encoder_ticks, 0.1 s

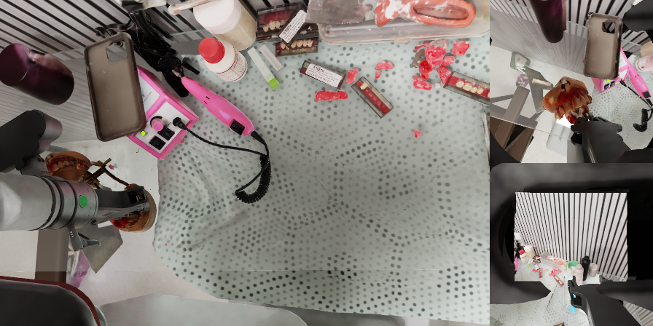R joints -22 99 -27 -99 -87 -101 118, 241 -426 234, 76 29 -58, 37 -93 1, 66. L joints -41 -77 155 126 130 77 -298, 161 193 38, 0 0 -100, 38 -92 0, 10. Camera 158 -200 727, 9 32 -94, 4 -95 -32
1797,3171,1739,927,1057,898,3389,66,1579,1167,3813,3483,3525,2922,-1347,10

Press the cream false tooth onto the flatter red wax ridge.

1797,3171,1739,927,1057,898,3389,66,1577,1168,3809,3488,3522,2926,-1351,19
